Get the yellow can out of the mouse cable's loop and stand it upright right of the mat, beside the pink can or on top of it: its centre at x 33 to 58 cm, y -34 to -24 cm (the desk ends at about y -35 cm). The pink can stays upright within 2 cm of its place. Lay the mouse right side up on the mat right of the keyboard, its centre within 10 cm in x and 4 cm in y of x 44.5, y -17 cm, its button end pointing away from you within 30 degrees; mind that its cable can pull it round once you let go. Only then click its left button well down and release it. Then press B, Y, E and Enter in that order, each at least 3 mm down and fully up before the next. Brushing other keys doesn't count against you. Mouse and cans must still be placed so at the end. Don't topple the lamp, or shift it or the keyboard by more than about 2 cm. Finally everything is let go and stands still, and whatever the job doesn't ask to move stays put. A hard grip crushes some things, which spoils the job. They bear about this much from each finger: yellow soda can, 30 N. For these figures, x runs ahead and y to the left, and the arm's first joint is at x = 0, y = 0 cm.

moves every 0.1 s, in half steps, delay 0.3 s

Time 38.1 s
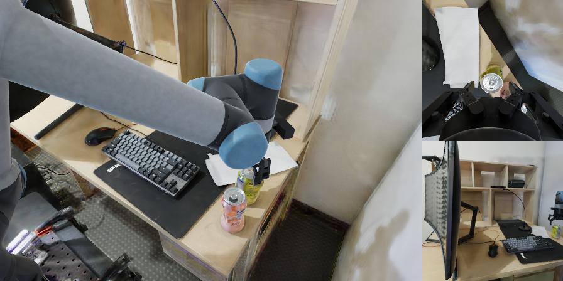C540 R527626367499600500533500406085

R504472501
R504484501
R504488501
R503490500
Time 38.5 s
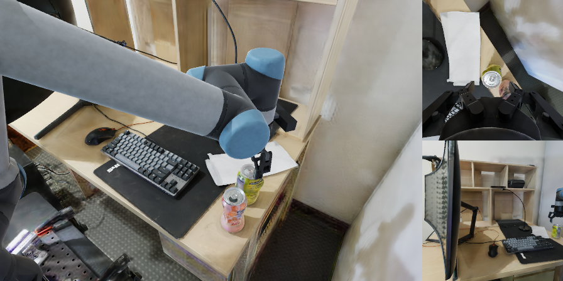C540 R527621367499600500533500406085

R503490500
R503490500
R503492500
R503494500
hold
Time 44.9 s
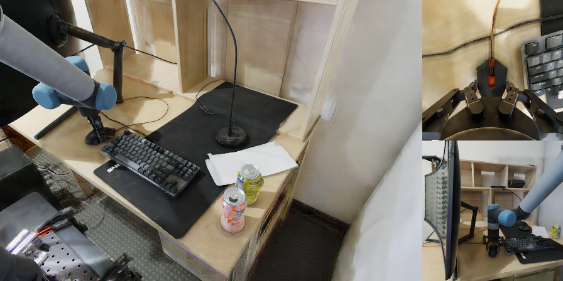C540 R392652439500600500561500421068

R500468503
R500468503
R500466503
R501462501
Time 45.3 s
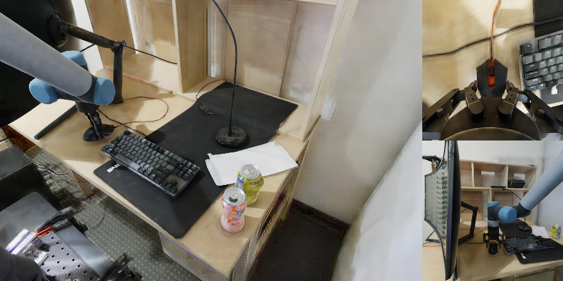C540 R392647438500600499561500421068

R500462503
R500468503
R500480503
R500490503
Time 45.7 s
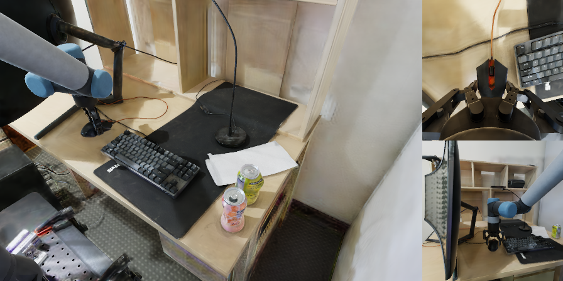C540 R392641438500600499561500421068

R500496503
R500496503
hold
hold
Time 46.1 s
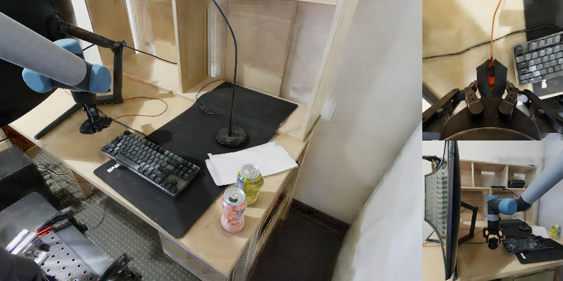C540 R392639439500600500561500421068

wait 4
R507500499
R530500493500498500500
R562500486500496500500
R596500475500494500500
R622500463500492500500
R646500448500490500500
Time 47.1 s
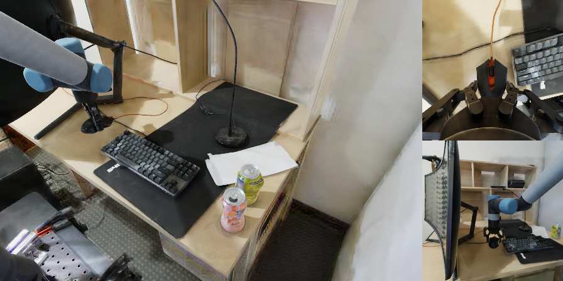C540 R395638438500600500562500421068

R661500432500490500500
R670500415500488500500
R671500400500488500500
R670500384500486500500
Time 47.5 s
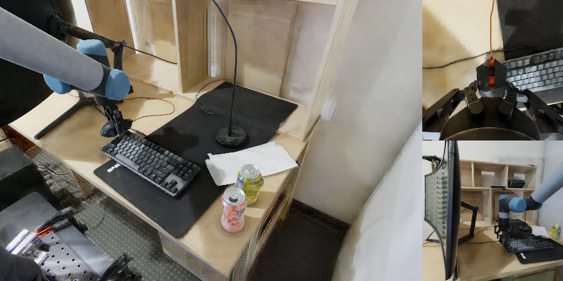C540 R417638432500600500565500424068

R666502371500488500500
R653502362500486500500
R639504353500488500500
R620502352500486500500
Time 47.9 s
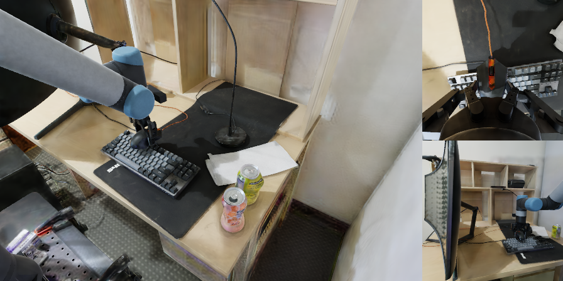C540 R448637414500600500571500430068

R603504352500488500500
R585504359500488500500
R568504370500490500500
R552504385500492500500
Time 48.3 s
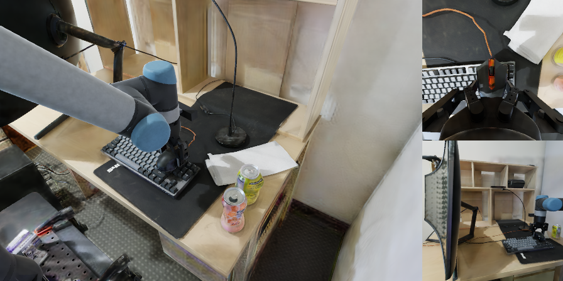C540 R475637385500600500577500436068

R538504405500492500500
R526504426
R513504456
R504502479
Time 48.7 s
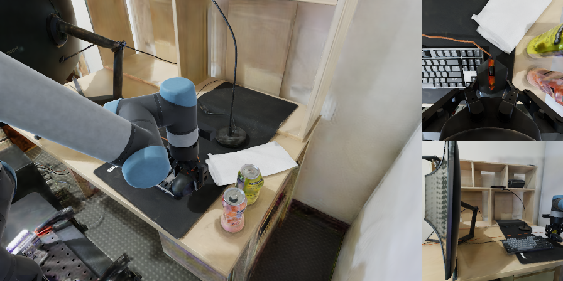C540 R485638364500600500581500441068

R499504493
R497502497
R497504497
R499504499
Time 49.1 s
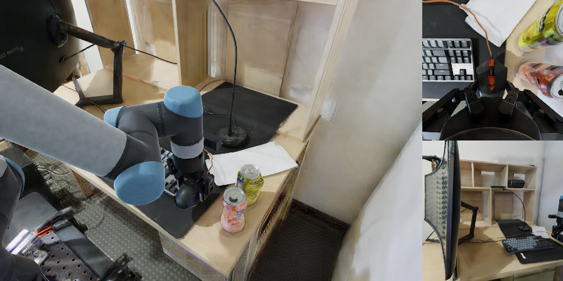C540 R487638359500600500581500442068

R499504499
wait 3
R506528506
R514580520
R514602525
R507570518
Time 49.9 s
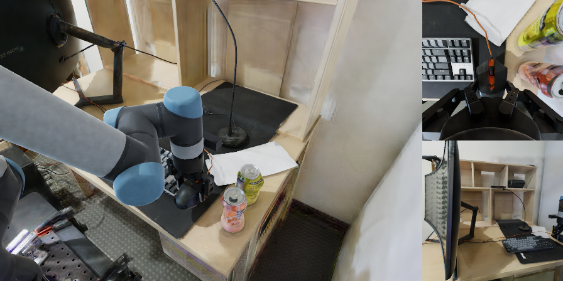C540 R487638359500600500581500442068

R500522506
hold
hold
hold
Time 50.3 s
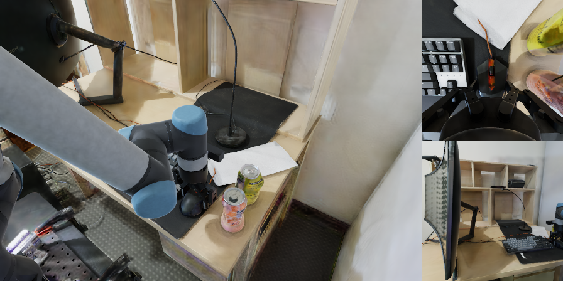C540 R489651362500600500581500442068

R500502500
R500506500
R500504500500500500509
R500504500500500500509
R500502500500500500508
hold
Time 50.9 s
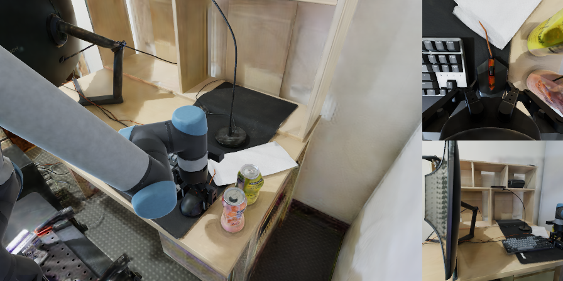C540 R489652362500600500581500442069

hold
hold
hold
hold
